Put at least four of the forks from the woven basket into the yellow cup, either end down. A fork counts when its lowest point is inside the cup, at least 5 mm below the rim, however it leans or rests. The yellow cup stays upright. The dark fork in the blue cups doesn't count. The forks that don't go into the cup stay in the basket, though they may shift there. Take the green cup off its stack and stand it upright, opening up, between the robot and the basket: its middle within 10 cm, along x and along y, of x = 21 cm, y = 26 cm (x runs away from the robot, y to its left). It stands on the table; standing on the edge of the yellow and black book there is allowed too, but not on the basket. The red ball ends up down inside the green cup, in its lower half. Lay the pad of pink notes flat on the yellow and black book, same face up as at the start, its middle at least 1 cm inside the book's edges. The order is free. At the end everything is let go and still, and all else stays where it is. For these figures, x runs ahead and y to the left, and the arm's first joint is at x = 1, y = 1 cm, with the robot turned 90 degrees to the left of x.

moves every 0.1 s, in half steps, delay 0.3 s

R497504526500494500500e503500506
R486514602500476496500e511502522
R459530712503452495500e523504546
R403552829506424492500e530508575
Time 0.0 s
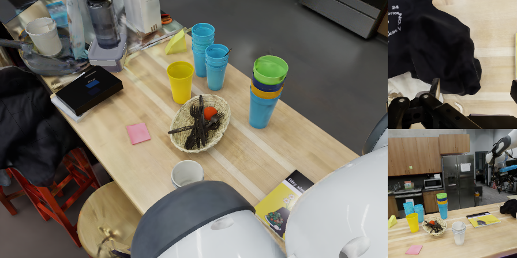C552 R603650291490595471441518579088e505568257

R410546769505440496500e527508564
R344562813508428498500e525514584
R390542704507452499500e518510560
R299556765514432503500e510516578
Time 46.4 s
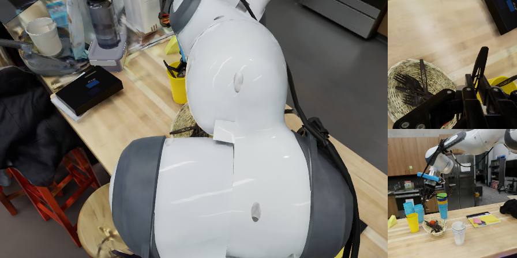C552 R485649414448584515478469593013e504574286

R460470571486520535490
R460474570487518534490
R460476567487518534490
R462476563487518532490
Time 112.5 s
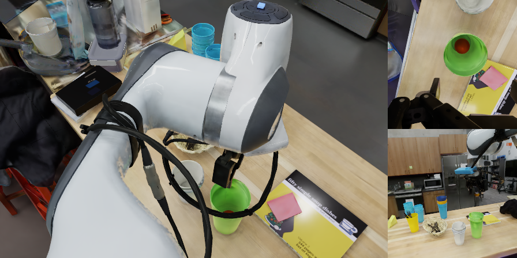C552 R516643333500600500552500585088e471581222

hold
hold
hold
hold
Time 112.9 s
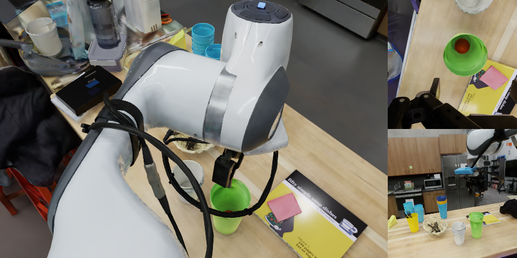C552 R516643333500600500553500585088e471581222

hold
hold
hold
hold
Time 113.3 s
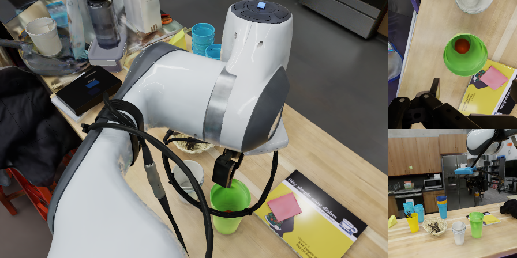C552 R516643333500600500553500585088e471581222

hold
hold
hold
hold
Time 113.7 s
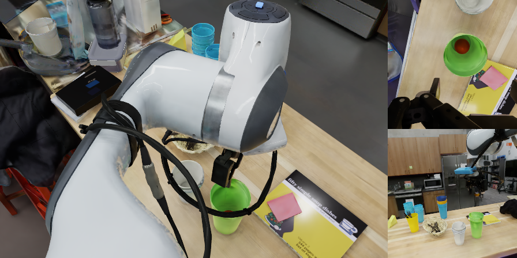C552 R515643333500600500553500585088e471581222

done
